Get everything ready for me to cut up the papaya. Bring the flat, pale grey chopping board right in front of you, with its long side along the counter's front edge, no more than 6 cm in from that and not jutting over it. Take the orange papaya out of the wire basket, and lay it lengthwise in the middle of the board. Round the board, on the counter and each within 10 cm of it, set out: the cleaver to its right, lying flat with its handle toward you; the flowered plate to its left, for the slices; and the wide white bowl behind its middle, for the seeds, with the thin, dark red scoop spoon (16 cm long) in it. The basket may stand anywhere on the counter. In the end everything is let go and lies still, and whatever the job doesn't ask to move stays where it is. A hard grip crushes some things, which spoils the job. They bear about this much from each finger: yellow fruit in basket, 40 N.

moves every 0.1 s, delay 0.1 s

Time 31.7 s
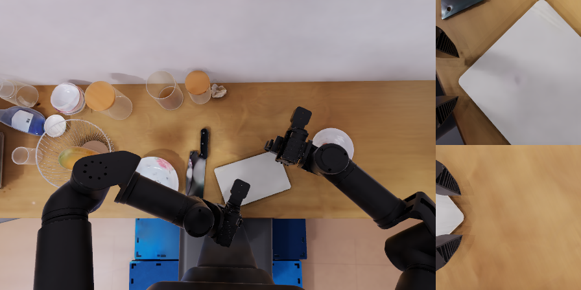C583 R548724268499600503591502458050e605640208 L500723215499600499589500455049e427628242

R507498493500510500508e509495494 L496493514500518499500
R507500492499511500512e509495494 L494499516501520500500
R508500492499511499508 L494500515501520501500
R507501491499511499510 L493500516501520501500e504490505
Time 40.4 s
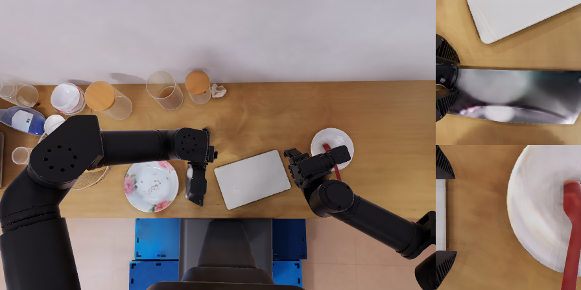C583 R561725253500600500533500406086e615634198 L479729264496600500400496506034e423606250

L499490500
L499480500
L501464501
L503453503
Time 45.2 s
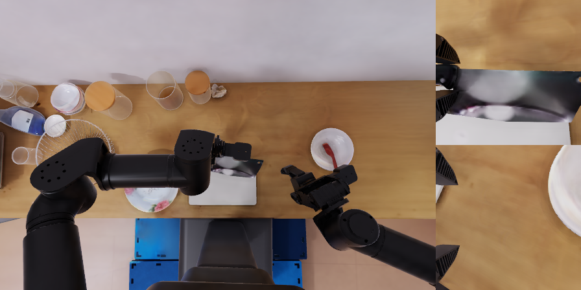C583 R556711242481598510542517411073e626620187 L489713262503600492494492400034e421627241

R530492514504488503493 L514502497498480498490
R529493515504488503495 L514502495497480499490
R530495516505488503493 L516499499498477500490e518482516
R530496515505488504495 L519496500499474499490e518492510
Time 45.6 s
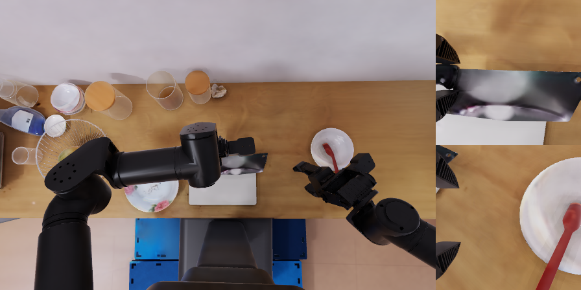C583 R566708247474596512557526422066e630606184 L492716260506599491515490402034e426630241

R531498515504488504493 L524496496499471499490e519506502
R532500516504488503495 L527496495498470499490e518515495
R531500516504488503493 L529498492498469499490e514518492
R531500516504488503495 L529500490497470499490e508516492
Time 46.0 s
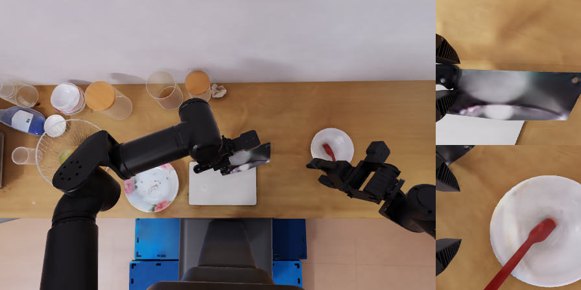C583 R577707251465593511569534435059e631602184 L500715258510599493541489410034e430631241

R530500517505488503494 L527502488497471499490e504514492
R529500516505488504500 L523505488498474500490
R529500516504489504494 L521507486498479501490
R530500517504489504500 L523507485498481500490
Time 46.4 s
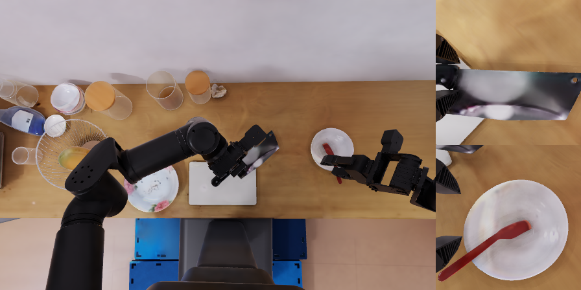C583 R589707256458590510577541451053e630606188 L510716254513599495572487432034e432638237

R528500517504488504494 L527506483499482500490
R528499517504489504495e488524520 L528504482499483499490
R527498518505489504494e487521523 L529503483499484499490
R527498518505489505495 L527504484499483499490e509511491
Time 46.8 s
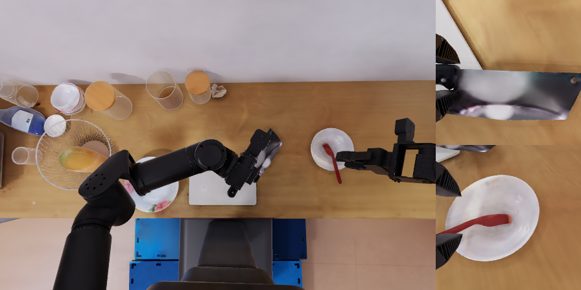C583 R600708260451587507582548469046e626613195 L520718248514599498587487452034e435644231

R526499517504489505495 L528504483500483499490e510509493
R524500517504489505500 L525505483500485500490
R514500510502492503500 L516503487499492500490
R513502508502493502500 L514503489499493500490
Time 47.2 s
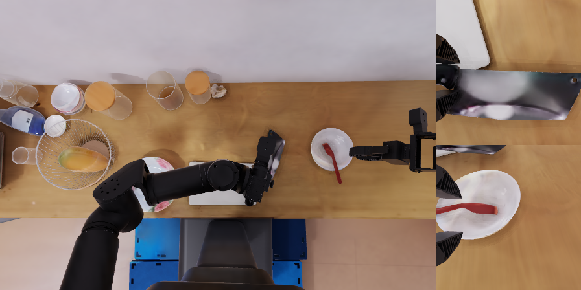C583 R609708265445584504582554484042e622616204 L530720242515599500595486471034e439648228

R514504508502493502500 L514502493500490500490e509501500
R514506506502493502500 L516502490500491500490e509499502
R509505504501495501500 L510501493501495501490
R509505503500496500500 L508501495500496500490
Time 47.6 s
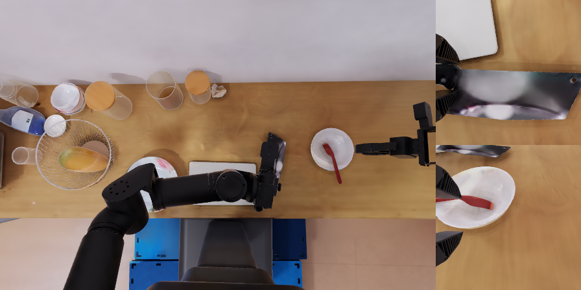C583 R615709268443582502582557493042e620616210 L535720240514599503598487483034e442650227

R507504504501496501500 L508501495500496500490
R505503503501497501500 L507501496500496500490e505496505
R506503501500498500500 L506501496500497500490e504494508
R505503502501498500500 L504501498501498501490
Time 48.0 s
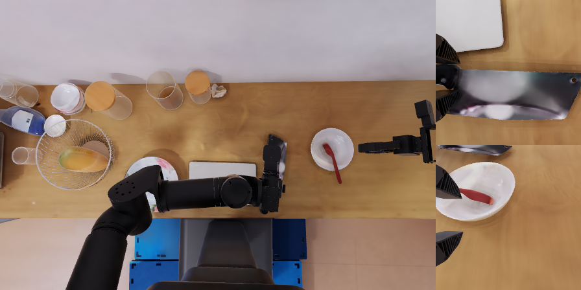C583 R617710269442581500581558498042e617617213 L537721238514599503599486489034e444650226

R504503503501497501500 L505500497500497500490
R505503502 L505501497500497500490
R503503502 L503501498e503495506
R502502500 L502500498e502493508
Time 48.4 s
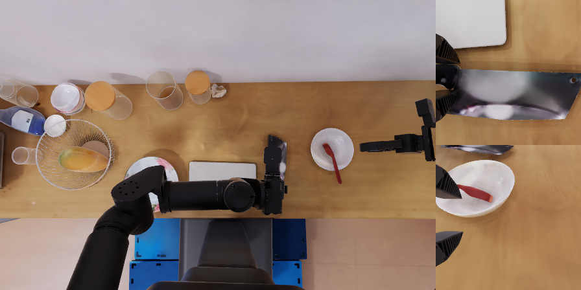C583 R619711270441581499581559500042e615618215 L539721237514599503599486493034e445649227

hold
hold
hold
hold
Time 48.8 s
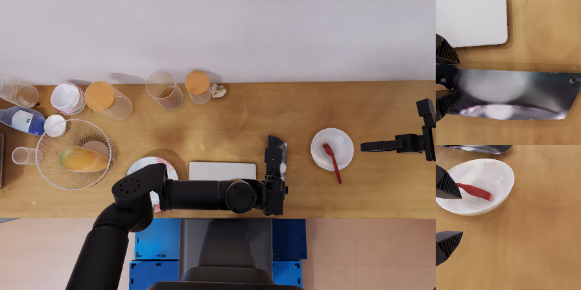C583 R619711270441581499581559500042e615618216 L539721237514599504599487493034e446648228

R494507500 L502503502502499500490
R489513501 L504507504504498500490
R483518500 L505510504505498500490
R483520500 L505512502504498500490
R485519499 L503512501e506499501
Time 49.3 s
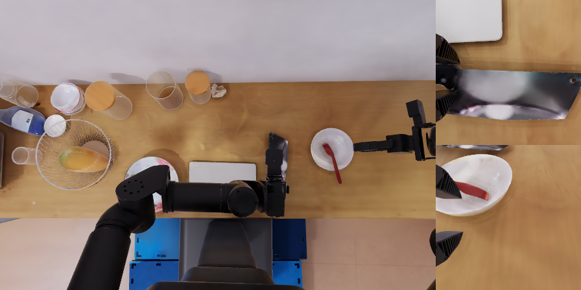C583 R613718270441581499581559501042e613621216 L541725239515598510599486495034e448648228

R487516499 L501511500e504497503
R492512499 L498508502
R495508499 L499505502
R497504500500500500460 L499503500501500501514
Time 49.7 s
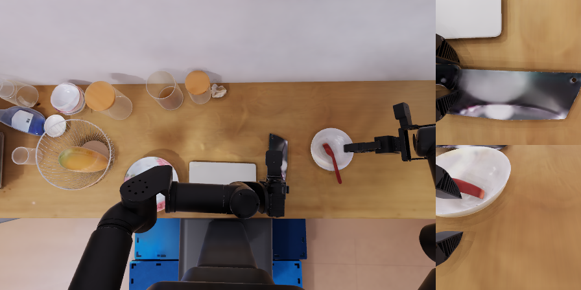C583 R610722270441581499581559501042e611624217 L541727239515598510599486495034e449648228

R499501500500499500460 L499502500501500501513
R500500500500500500468 L499501500500500500511
R500500500500500500488 L499502499500500500505
R500500500500500500494 L498502499
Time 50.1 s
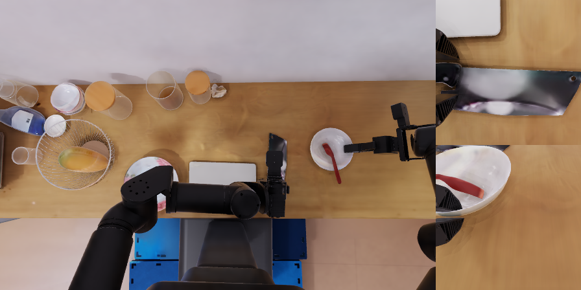C583 R609722270441581499581559501006e611624217 L542727239515598511599486495045e449648228

R501500500500500500494 L498502500
R501500500500500500494 L498501500
hold
R500492500 L498490498
R500483500 L497478497
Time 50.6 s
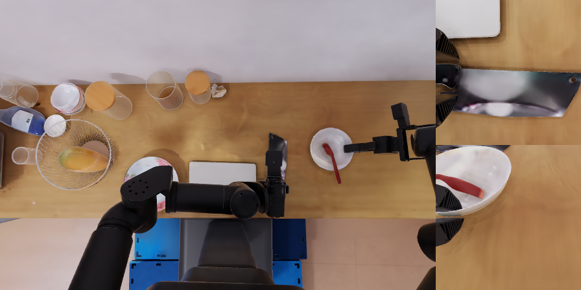C583 R609722270441581498581559501006e612623216 L541727239514598511599487495046e448648228

R500476501 L498471497
R499474503 L498470499
R498484503 L499482500
R499493502 L501493502
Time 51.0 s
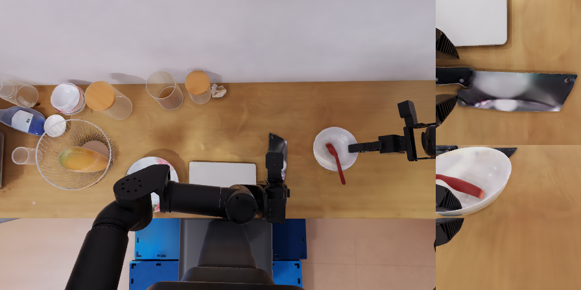C583 R610714270442581498581559501006e616619214 L540717237514598511599486495046e446647229

R498498501 L500499502
R498498501
R499498500
R499498501
hold
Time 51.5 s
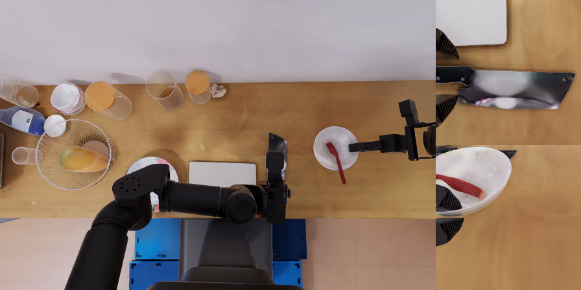C583 R610714270441581498581559501006e616619213 L540717238514598511599486495046e445647230

hold
hold
hold
R490500500500502500494 L492496501500503501540
R481500501500504500494 L484493501500505501540
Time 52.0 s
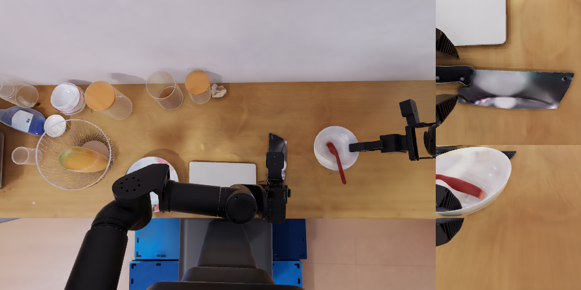C583 R607714270441581500581559499006e617619212 L538716238514598511599487493063e443646231

R473500500500504501494 L478490503500507501540
R472500500500505500494 L476489502500508501522e475483513
R470500500500505500494 L475488504501508500511e475480515
R471500500500505501494 L474488503501508501500
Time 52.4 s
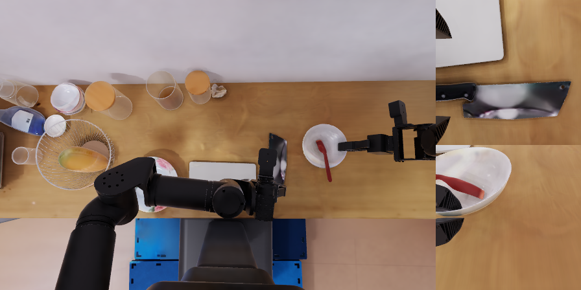C583 R598714271442581504581558494006e618621209 L530712239514598510598487484094e435642234

R471501500500505501494 L473489502501508501500
R471501500500506501494 L475488502501508501500
R469500500500506501494 L474488502500508501500e477477510
R469501500500505501494 L475488502500509501500e478474511
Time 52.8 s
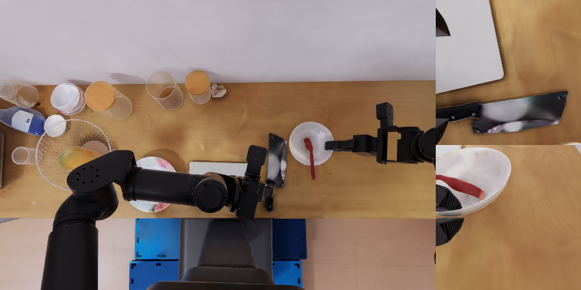C583 R586714272442581509580559487006e619624204 L519707240514599508596488474095e426634238

R469501501501505501494 L473489504501509502500
R468501501501505500494 L474489503501508501500
R469502499500505500494 L474489502501508501500
R468502499500505501494 L474490502500508501500
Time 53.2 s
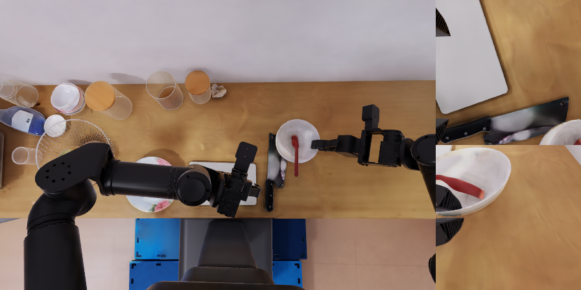C583 R573715273443581514579558480006e618628199 L507702242513599507592490461095e416625240

R469502499500505501495 L474490502500508501500e480476502
R468501499500505501495 L473491503500508501500e480476501
R468500499500505501495 L472491502501509502500
R468500499500505501495 L472492502501508502500
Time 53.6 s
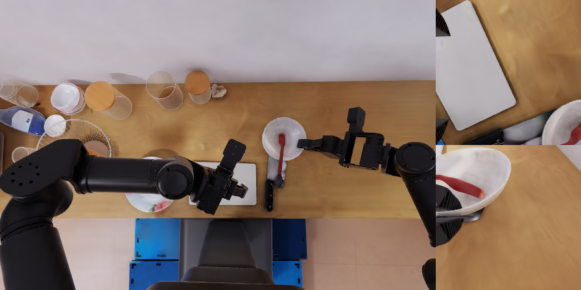C583 R561715274445581519577559474006e617632196 L497699244513599506587492451095e408617240

R468501500500505501495 L473493501500508501500
R467501500499505501495 L472494502500508501500
R467500499499506501495 L472495503500508501500
R467500499500506501495 L472495503500508501500
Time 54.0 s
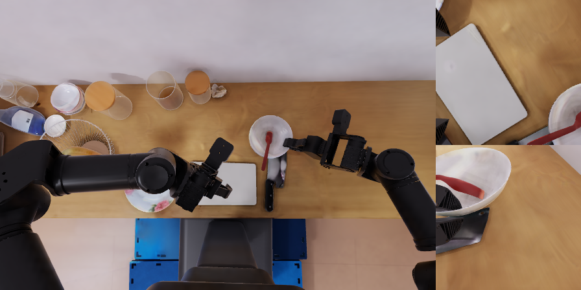C583 R551716275446581523574559468006e615636193 L487696245512599505581492442095e401612237

R467500498500505501495 L472496503501508502500
R467500499500505501495 L471497503501508502500
R468499500500505501495 L472498501500508501500
R467500499500505500495 L471498502500508501500
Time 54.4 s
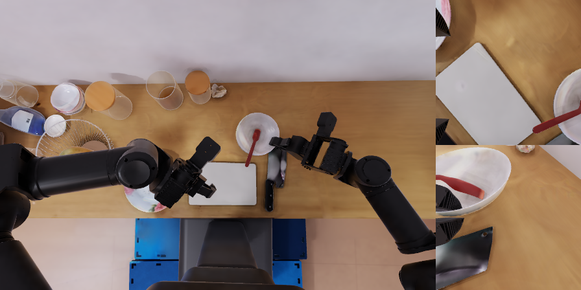C583 R539716276448581528571559462006e610642191 L476695246511599504574494433095e395608234

R467501498500505500495e480521493 L471499503500508501500
R466500498500505501495e478521492 L471499504500507501500e487499486
R468500499500506501495 L471499504501507502500e487501486
R469499501500505501495 L473500502500507501500
